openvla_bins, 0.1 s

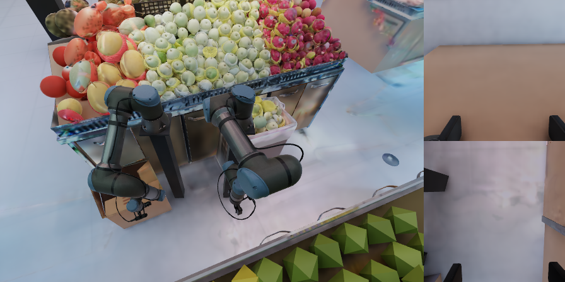R 138 405 1237, 1 59 80, 35 75 -56, 87. L -547 524 1558, -12 36 93, -92 31 -24, 88. Camera 1891, 0 -59 -80

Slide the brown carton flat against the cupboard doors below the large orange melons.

128 128 128 128 128 128 255 128 127 128 128 128 128 255
